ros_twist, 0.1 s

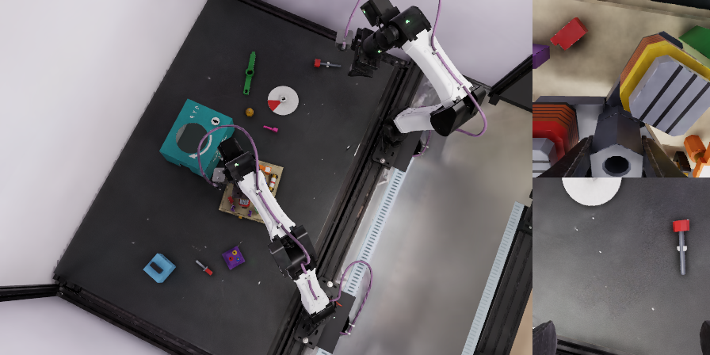R 219 -373 240, 36 10 -93, 27 -96 0, 76. L 349 64 89, -1 0 -100, 29 -96 0, 24. Camera 192 275 1369, 9 -20 -98, -90 -43 0

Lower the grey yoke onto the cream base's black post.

right_twist: {linear: {x: 0.000, y: 0.000, z: 0.000}, angular: {x: 0.00, y: 0.00, z: 0.00}}
right_gripper: {position: 0.075}
left_twist: {linear: {x: 0.000, y: 0.001, z: -0.008}, angular: {x: 0.00, y: 0.00, z: 0.00}}
left_gripper: {position: 0.000}
